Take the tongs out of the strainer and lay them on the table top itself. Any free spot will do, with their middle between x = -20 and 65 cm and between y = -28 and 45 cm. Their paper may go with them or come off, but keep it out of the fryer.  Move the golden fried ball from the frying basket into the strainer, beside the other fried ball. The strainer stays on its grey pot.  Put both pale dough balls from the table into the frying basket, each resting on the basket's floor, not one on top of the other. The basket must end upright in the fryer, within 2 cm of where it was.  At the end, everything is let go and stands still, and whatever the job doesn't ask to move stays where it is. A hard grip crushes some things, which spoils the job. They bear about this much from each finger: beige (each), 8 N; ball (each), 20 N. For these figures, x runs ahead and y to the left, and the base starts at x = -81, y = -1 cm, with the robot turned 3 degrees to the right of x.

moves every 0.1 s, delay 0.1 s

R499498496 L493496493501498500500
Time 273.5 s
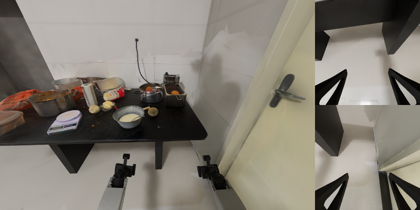C528 R587692362510563577599484500089e578658212 L443691365494563577599511499089e451658213 E500529

R498498489500499499500 L485495485501496501500
R496496482501498498500 L473489472502492501500
R494498476501497497500 L465487462502490500500
R494497469501497496500 L461484454502488500500
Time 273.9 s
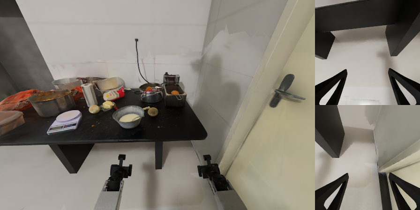C528 R586688359509560579599483501089e579658207 L433684357487560579599511508089e452658206 E500529

R492494466502496496500 L457482451503487500500
R490489462503496496500 L457480450503487500500
R490488460503496495500 L457481449503487500500
R489484460503495495500 L457480450503487500500
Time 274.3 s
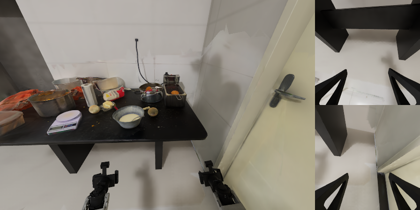C528 R582682347507555583597478506089e581656194 L415674339473555579596510526089e455656191 E500529

R489481462503495495500 L457480450504487500500e506491464
R491476467503495495500 L457479450504487500500e503490466
R492473471504495495500 L457479450503487500500
R492469476504495495500 L454478450503486501500
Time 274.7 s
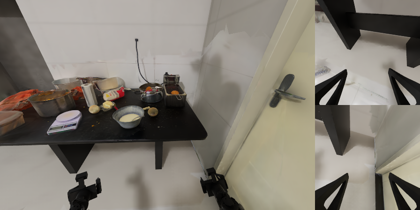C528 R578671335505549587595472511089e586652181 L396663320458549576589507544089e458653179 E500529

R493467478504495495500 L458479452503487500500e504491474
R494468483503495496500 L458479452503487499500e499490474
R495470486502496496500 L455478451503487500500
R496475490502497496500 L457478455503488501500
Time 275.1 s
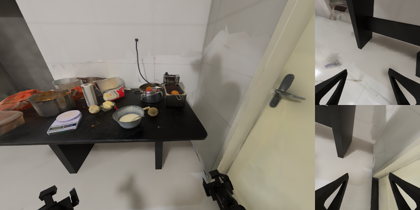C528 R575657329502544590593466515089e591648174 L377653302445545571580503560089e460650171 E500529

R497478491502497497500 L465482460503489500500e498492482
R497486492501498498500 L476488471502492500500e491492482
R498491493500498498500 L481492477500495501500
R500497496 L488496487499497501500
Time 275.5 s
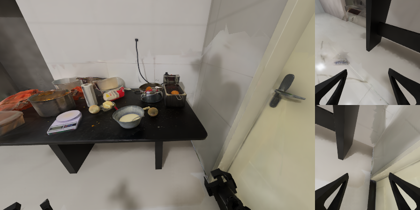C528 R573649327499541591592464517089e595647173 L366647290438542566572499569089e459648166 E500529

R500501497e498500497 L495500495
R500503497e495500497 L501502499e496498496
R501503497 L501502499e496498496
R500504497
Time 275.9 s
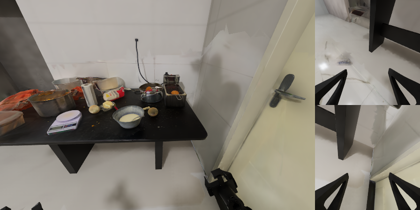C528 R573649327499541591591463518089e595647173 L365646288436542565571499571089e459647165 E500529

R500504497 L499502498
R500503498 L500502499
hold
hold
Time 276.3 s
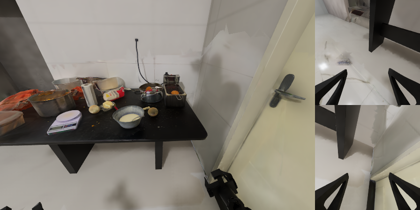C528 R574649326499541591591462518089e595646172 L364646288436542564571500571089e458646165 E500529

hold
R500493500e499493500 L500493500e500493499
R500486500e499486500 L500486500e500486499
R500480500e499480500 L500480500e500480499
R500478500e500478500 L500478500e500478499
R499478500e500478500 L500478500e500478500
R499477500e500478500 L500478500e500478500
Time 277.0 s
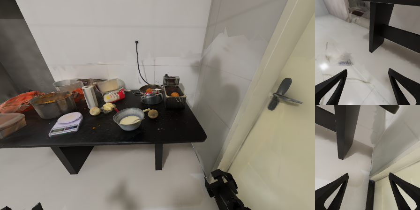C529 R576648327498542591591462519089e599645173 L367645286435542564570500571089e462646164 E500529

R500477500e500477500 L500477500e500477500
R500477500e500477500 L500477500e500477500
R499477500e500477500 L500477500e500477500
R500477500e500477500 L500477500e500477500
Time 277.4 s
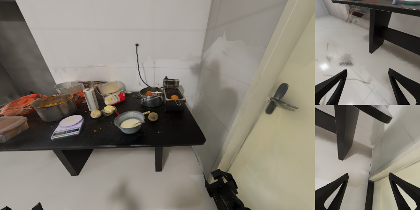C528 R577644329499542591591462518089e599642175 L368641290436542564570500571089e462642167 E500529

R500477500e500478500 L500477500e500477500
R500477500e500478500 L500477500e500477500
R500477500e500478500 L500477500e500477500
R499476500e500477500 L500477500e500477500
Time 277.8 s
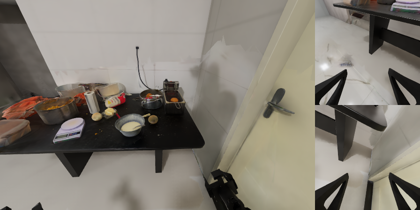C528 R575649327499542591591462518089e596646173 L365645287436542564570500571089e460646165 E500529

R499476500e500477500 L500477500e500477500
R500476500e500477500 L500478500e500477500
R500477500e500478500 L500478500e500477500
R499477500e500478500 L500478500e500477500
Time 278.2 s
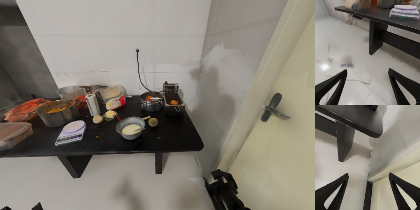C528 R575647328498542591591462519089e598644174 L366644287435542563570500572089e461645164 E500529

R499477500e500478500 L500478500e500477500
R500476501e500477500 L500477500e500477500
R500476501e500477501 L500477500e501477500
R500476500e500477500 L500477500e501477500
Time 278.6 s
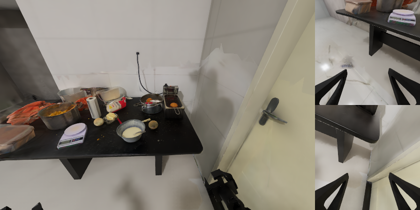C529 R574650330499542591591462519089e596648176 L365647290435542564570500571089e459648167 E500529

R499476501e500478500 L500477500e500477500
R499477501e500478500 L500478500e500477500
R500477501e500478500 L500478500e501477500
R500476501e500478500 L500477500e501477500
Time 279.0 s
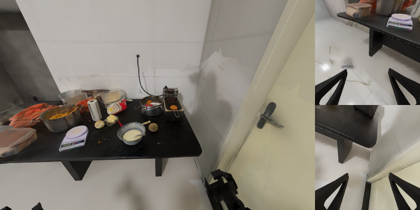C529 R573647330498542591591462519089e595644176 L364643289435542564570500571089e459644167 E500529

R500476501e500478500 L500477500e500478500
R500476500e500478500 L500477500e500478500
R500476501e500478501 L500477500e500477500
R499477500e500478500 L500477500e501477500
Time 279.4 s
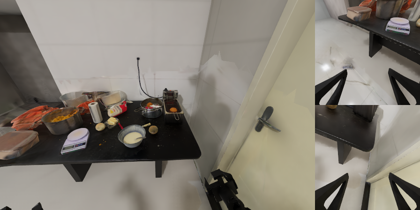C529 R574647329500542591591462518089e594644174 L364643291436542564571500571089e458645167 E500529

R499476500e500477500 L500477500e500477500
R499477501e500478501 L500477500e500477500
R500477501e500478501 L500477500e501477500
R500476501e500478500 L500477500e501477500
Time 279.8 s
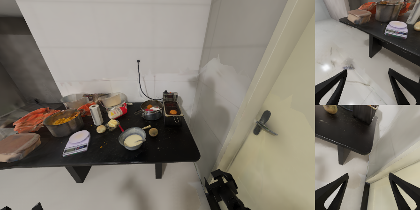C529 R579647325499542591591462518089e600644171 L369643287436542564571500571089e463644164 E500529

R499476501e500478500 L500477500e500477500
R500476501e500478500 L500477500e500477500
R500476501e500478500 L500477500e501477500
R500476500e500478500 L500478500e501477500
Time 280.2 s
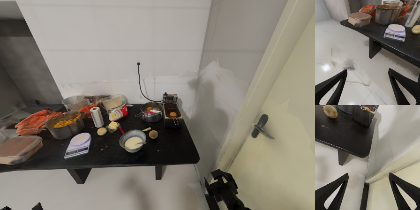C529 R577650320499542591591462518089e598647166 L368646282436542564571500571089e462647159 E500529

R500476501e500478500 L500477500e500477500
R499477501e500478500 L500477500e500477500
R499476500e500478500 L500478500e501477500
R500476501e500478500 L500477500e501477500
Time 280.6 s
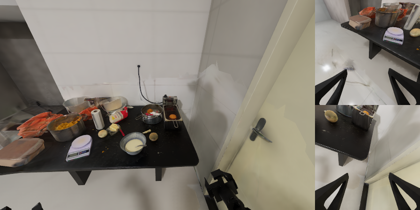C529 R571649330499542591591462519089e593646176 L362645291435542564570500571089e457646168 E500529

R500477501e500478501 L500477500e500477500
R500476500e500478500 L500477500e500477500
R499476500e500478500 L500478500e501477500
R499477501e500478500 L500477500e501477500
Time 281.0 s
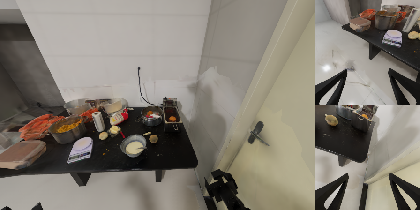C529 R576648326499542591591462518089e597646172 L366645288436542564571500571089e460646164 E500529

R500477501e500478501 L500477500e500477500
R500476501e500478500 L500477500e500477500
R499476501e500478500 L500477500e501477500
R500476500e500477500 L500477500e501477500
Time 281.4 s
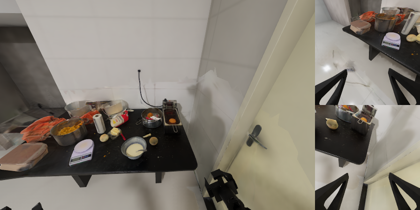C528 R575648327499542591591462518089e596645172 L366645287436542564570500571089e460646164 E500529

R500476501e500478500 L500477500e500477500
R499476501e500478501 L500478500e500477500
R499477500e500478500 L500478500e501477500
R500476501e500478500 L500477500e501477500
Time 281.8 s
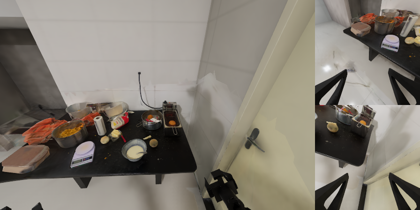C528 R575647327500542591591462518089e596644172 L366644289436542564571500571089e459645165 E500529

R500476501e500478501 L500477500e500477500
R500476501e500478500 L500477500e500477500
R500477501e500478500 L500478500e501477500
R500483501e500484500 L500484500e501483500
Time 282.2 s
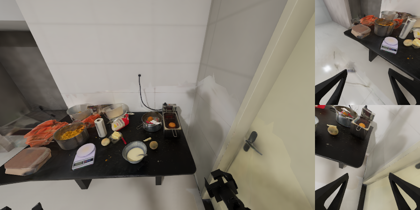C528 R571646327499542591591462518089e592644172 L361642288436542564570500571089e455644165 E500529

R500489500e500491500 L500490500e500490500
R500495500e500496500 L500496500e501496500
R499497500e500498500 L500497500e501497500
R499498500e500498500 L500498500e500498500
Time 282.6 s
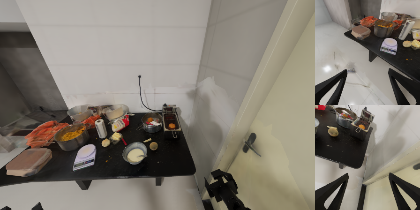C527 R575646326499542591591462518089e596644173 L366643288436542564571500571089e459644165 E500529

R500498501e500498500 Le501498500
R500498501
R500498500
hold
hold
R500498500
hold
hold
R500498500
R500498500
hold
R500498501
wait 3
B504503499
B508506499
B512509500
B514511500
B516512500
B516512500
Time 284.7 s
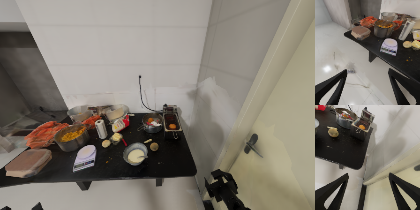C529 R577650327500542591591462518089e598648173 L368647290436542564571500570089e461648166 E500529

B516513500
B516513500
B516513500
B516513500
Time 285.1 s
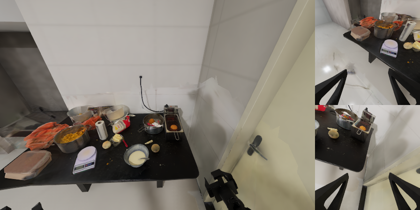C529 R576652326498542591591462519089e599649172 L367648286435542564570500571089e462650163 E500529

B516512500
B516512500
B516512500
B516513500
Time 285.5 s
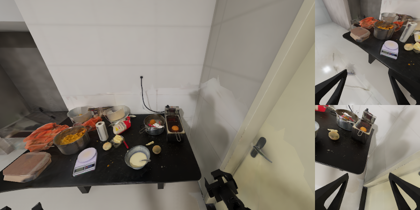C528 R576647329498542591591462519089e598644174 L367643288435542564570500571089e461645166 E500529

B516513500
B516513500
B516513500
B516512500
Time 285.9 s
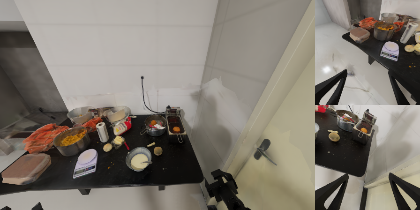C529 R575652324499542591591462518089e596649169 L365648286436542564571500571089e459649162 E500529

B516512500
B516512500
B516513500
B516513500
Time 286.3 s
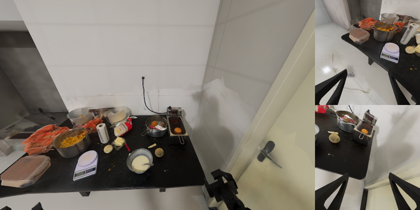C529 R569649326500542591591462518089e589646171 L360645289436542565571500570089e452647165 E500529

B516513500
B516513500
B516512500
B516512500
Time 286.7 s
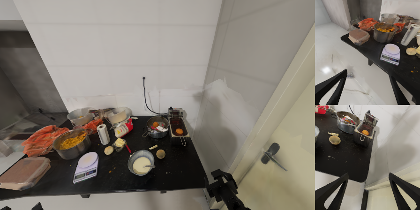C529 R573653327499542591591462519089e595651173 L364649287435542564570500571089e458651164 E500529

B516512500
B516513500
B516513500
B516513500
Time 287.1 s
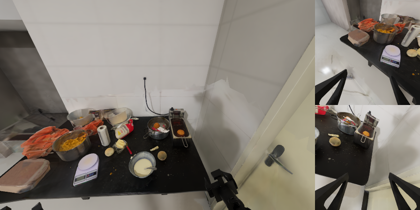C529 R573650326499542591591462518089e595647171 L364646287436542564570500571089e458648164 E500529

B516513500
B516513500
B516512500
B516512500
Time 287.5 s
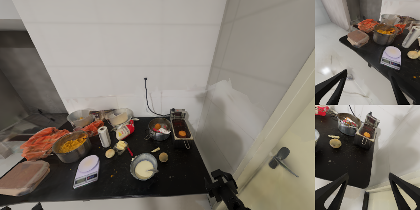C529 R573650326499542591591462518089e594647172 L364646288436542564571500571089e457648164 E500529

B516512500
B516513500
B516513500
B516513500
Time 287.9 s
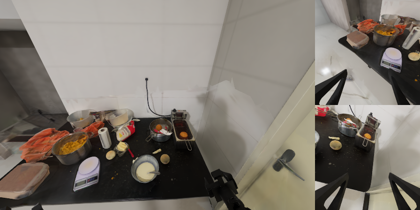C528 R574653330500542591591462518089e594650175 L364649292436542564571500570089e457650168 E500529

B516513500
B516512500
B516512500
B516512500
